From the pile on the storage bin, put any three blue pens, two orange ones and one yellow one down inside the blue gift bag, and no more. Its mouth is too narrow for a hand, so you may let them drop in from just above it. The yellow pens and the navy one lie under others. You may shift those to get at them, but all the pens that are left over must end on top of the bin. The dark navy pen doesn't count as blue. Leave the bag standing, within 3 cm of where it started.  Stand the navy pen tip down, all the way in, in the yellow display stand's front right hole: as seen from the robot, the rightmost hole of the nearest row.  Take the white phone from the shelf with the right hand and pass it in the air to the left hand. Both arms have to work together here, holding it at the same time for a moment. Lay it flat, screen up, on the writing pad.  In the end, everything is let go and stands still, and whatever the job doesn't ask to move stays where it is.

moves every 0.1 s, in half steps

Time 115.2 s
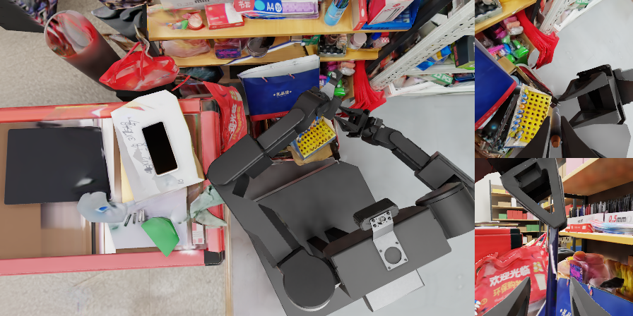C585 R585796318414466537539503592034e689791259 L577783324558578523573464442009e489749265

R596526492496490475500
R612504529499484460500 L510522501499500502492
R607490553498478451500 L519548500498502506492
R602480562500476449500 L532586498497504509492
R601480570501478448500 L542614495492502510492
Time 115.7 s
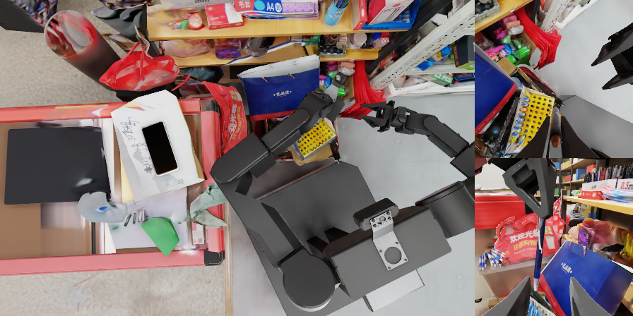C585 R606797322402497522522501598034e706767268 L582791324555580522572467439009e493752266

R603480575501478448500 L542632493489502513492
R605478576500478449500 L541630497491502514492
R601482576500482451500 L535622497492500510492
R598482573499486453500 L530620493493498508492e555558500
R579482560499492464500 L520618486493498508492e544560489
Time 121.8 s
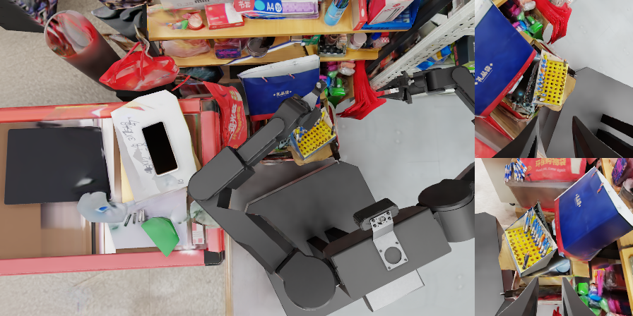C585 R616799333418556489487499599018e704747289 L556774314546587519570477433029e474742253

R324532432498470506492 L404386478526514505500e427410429
R329526436499472502494 L403388476530516504500e430408419
R329522432499474502500 L398396476531514508500
R328520429499476502500 L408408473525512506500
R329520425500476500500 L433426480520510504500
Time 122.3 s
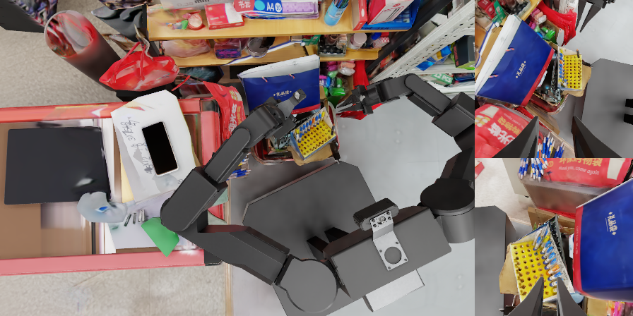C585 R586808322427564478471499596011e686763300 L534753307546583530560495420029e461727236

R327518425502478501500e370588536 L447436488518506504500e477450450
R327516425504480499500e363586530 L472460495510502501500e487456470
R328516421505482497500 L479482499
R330514422506484496500 L492494499
R330512423508486496500 L494496498
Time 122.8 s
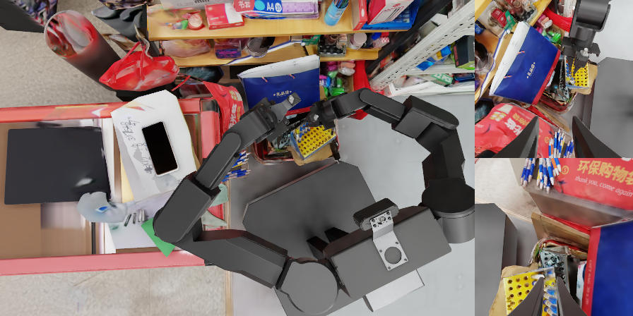C585 R555816309437574476463497593011e660777306 L530746306546582534558501418029e458720231

R330516422506486494500 L494494498
R333518420504486493500 L494494498e498476493
R338520424506488494500 L494494500e499472491
R342522424504488495500 L492494499
R357530422501490498500
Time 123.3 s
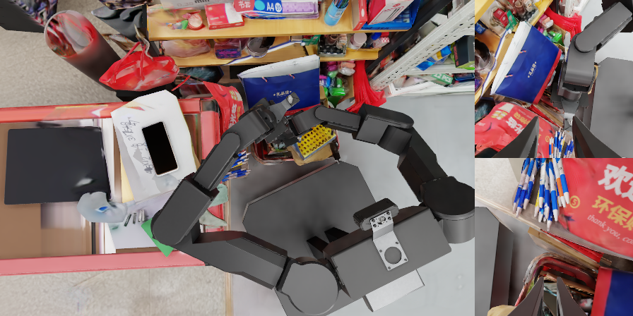C585 R526825297446581478457495590011e629784306 L529746306546582534558501419029e458718230

R369534426500492500500e366522459
R384542425
R386546419495496503500
R403548419496496501500
R419548422496494501500 Le501482498
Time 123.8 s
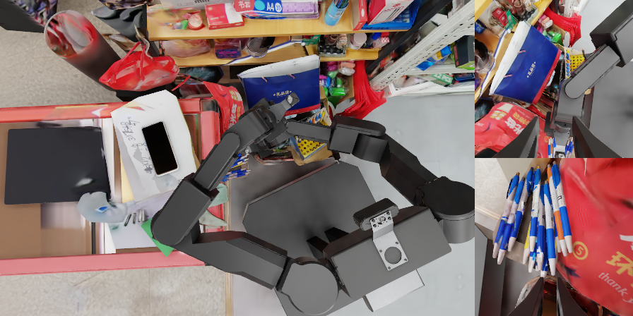C585 R507837289447582479456494590011e609786300 L529746306547582534558500419029e458717230

R441544438496494501500 Le501480498
R458544450496496501500
R464522456497496503500
R465502452496494501500
R458484448496494505500
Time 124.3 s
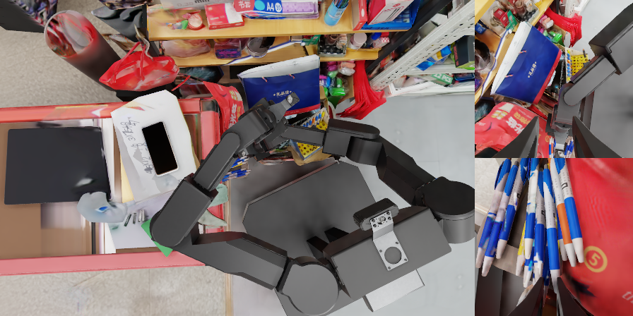C585 R506846289448583480457495590011e605787298 L529745306546582534559501419029e458715229

R456480449496494505500
R457480447496492505500
R455478447496492507500
R463482458496494505500
R484494480
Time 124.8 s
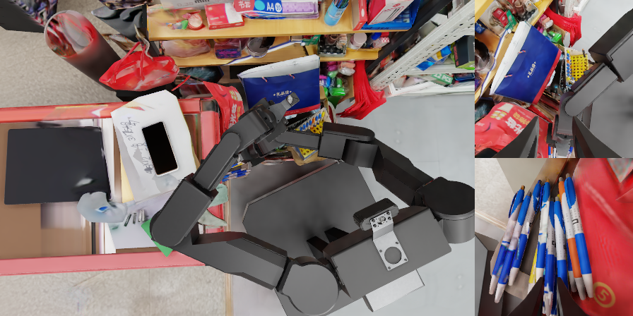C585 R500843282446581477454495589011e601787296 L529746306546582534559501419029e458715229

R499504496
R501504498
hold
hold
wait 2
R507506504502500494504
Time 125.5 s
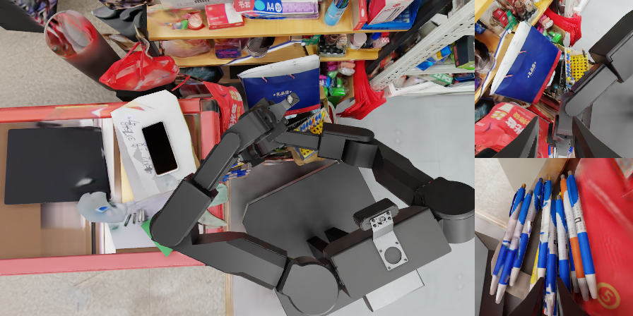C585 R501844282447582477454496589012e601787295 L529746306546582534559501419029e458715229

R518512510503502491500
R519516513504504489500
R521518513504504489500
R518520510500502494500
R515522507
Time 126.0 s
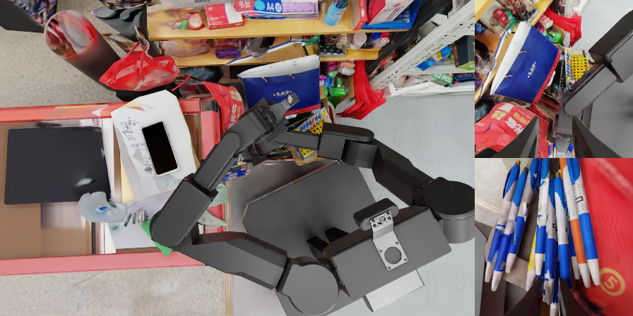C585 R504847284453586480455496589014e601787295 L529746306546582534559501419029e458715229

R513526506
R513526506
R511518506501500496495
R508510503501500496495e500494506
R506506502501500498495
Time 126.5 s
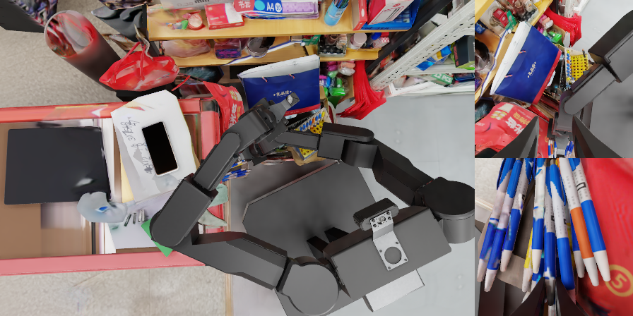C585 R504850285453586480456496590009e601787296 L529746306546582534559501419029e458715229

R508506503501500498495
R507506504501500498495
R508506503501500498495
R507504504501500498495
R507504504501500498495
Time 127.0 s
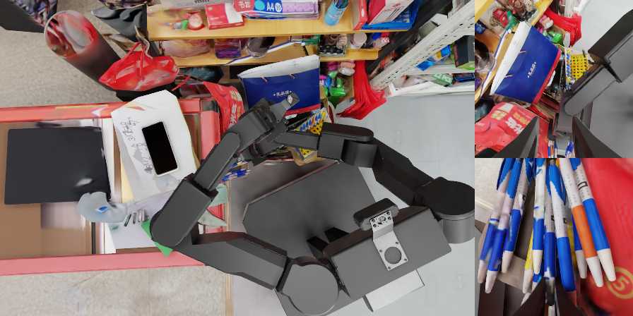C585 R504850285453586480455496589008e600786296 L529746306546582534559501419029e458715229

R507492504501500498506
R505478504
R508462509
R508448515
R507444517500502506500
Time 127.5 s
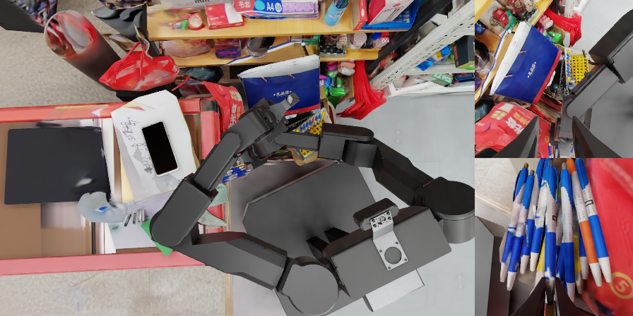C585 R504844281456587478453498588008e600786296 L529746306546582534559501419029e458715229

R519456532501504504500
R523480537501506503500
R526498547504506501500
R527506545504506499500
R527506545504508499500
R527506545503508499500
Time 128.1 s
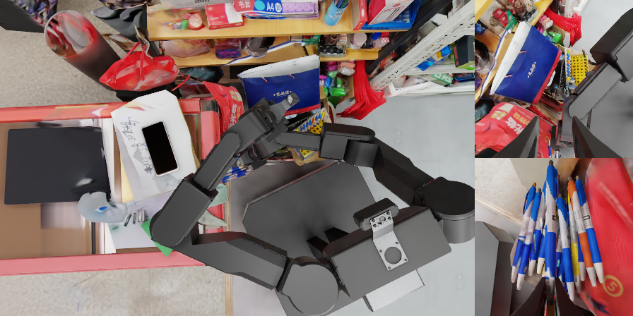C585 R504839280454586477453498588008e602786297 L529746306546582534559501419029e458715229

R526506542503506499500e525492521
R520506534503506497500
R507498517
R497492503
R497494501
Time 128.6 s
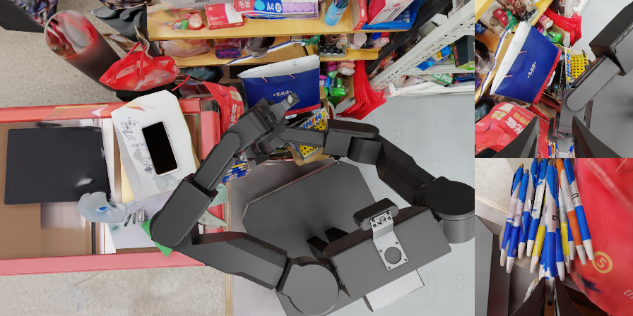C585 R507840285454587480455497589008e605786299 L529746306546582534559501419029e458715229

R499496502
hold
hold
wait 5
R517484512
R530468523
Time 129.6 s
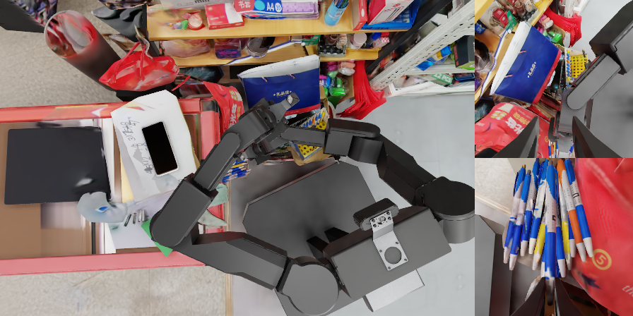C585 R509839285455587479455498589008e607785300 L529746306546582534559501419029e458715229

R552444545
R564426560503502503500
R571420572508504507500
R573422577510506508500
R575434584513510506500
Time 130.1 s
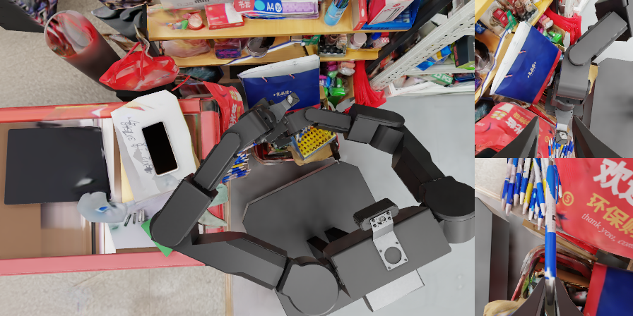C585 R526824302454587485459494591008e626781308 L529746306546582534559501419029e458715229

R574442593515512505500
R577454598515514505500
R576458600517516506500
R577464602520518504500e577482505
R577464604520518504500e571480501
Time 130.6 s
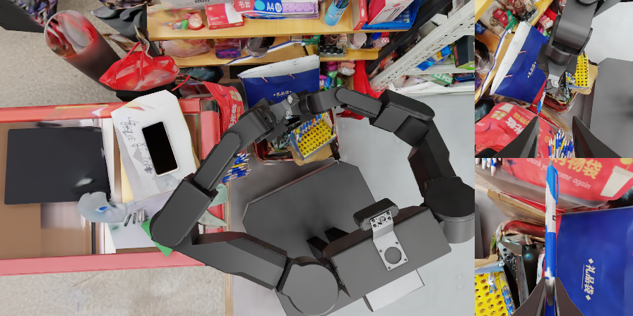C585 R545813326450586503471480594008e645774313 L529746306546582534559501419029e458715229

R576464601517518506500
R582472601518518502500
R567482603516514501500
R551488604514512503500
R531512603506510500500
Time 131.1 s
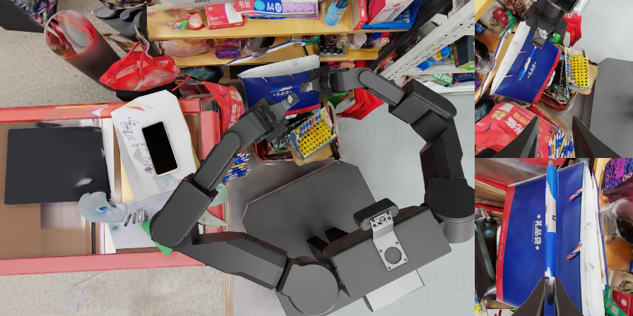C585 R559807348447583519481467592008e657767314 L529746306546582534559501419029e458715229

R526532604503508497500
R518536591499508496500
R505536565497506497500
R490526528497502497523
R482518502496502499523
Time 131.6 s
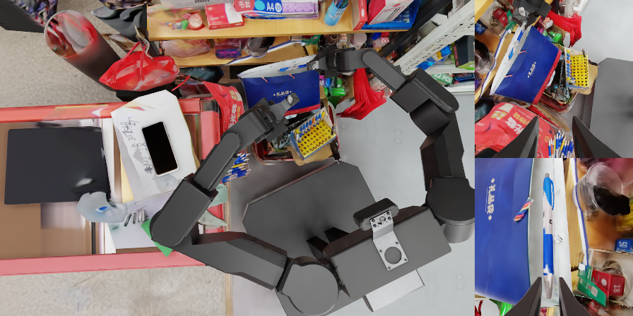C585 R567812366450583523485466593021e656762317 L529746306546582534559501419029e458715229

R471510486497498501515
R470510483
R470508483
R468508481
R468508483
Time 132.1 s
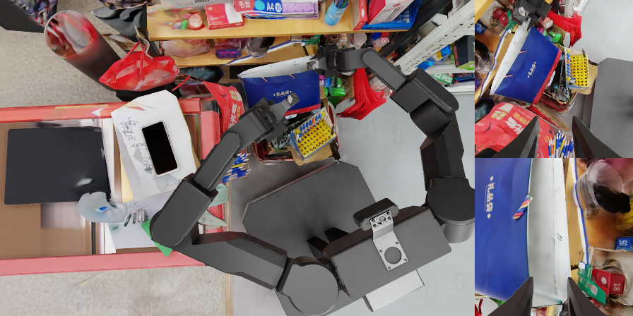C585 R567812367450584523485466593029e655762318 L529746306546582534559501419029e458715229

R468508481497496503500
R475504485
R491504495
R501504498
R501504498
R501504498
R499504497
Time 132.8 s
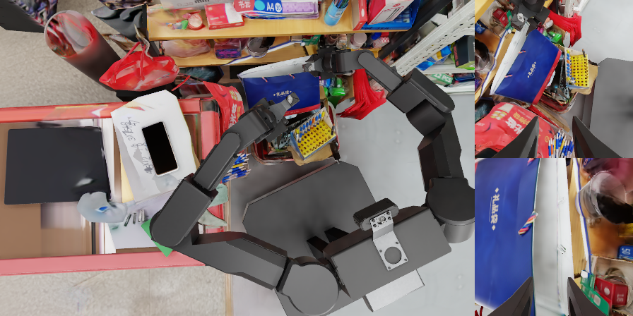C585 R563813365449583522484466593029e653763318 L529746306546582534559501419029e458715229

R501504498
hold
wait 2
R498492476500498500495
R495482452500498500495
R476472409499496504492
